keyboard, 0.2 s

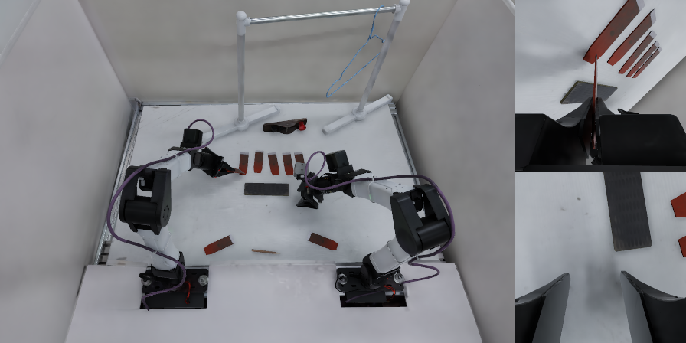R 148 922 431, -80 60 7, 12 4 99, 55. L -97 910 534, 52 77 36, 47 -61 63, 2. Camera 978, 0 87 50, 100 0 0

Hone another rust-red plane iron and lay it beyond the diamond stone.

R> d11 r2 s19 k1 e2 l3 L> a2 r2 w9 k2 q4 j2 x2
